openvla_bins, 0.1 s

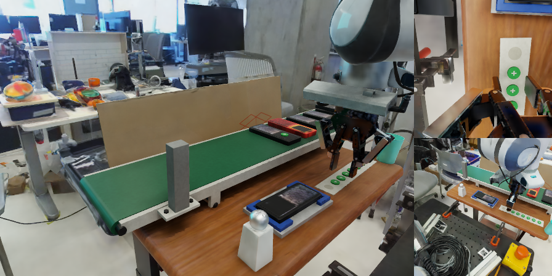R 279 61 552, -2 93 37, -65 -29 70, 35. Camera 295, 2 -93 -37

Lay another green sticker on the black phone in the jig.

127 131 129 128 128 128 100
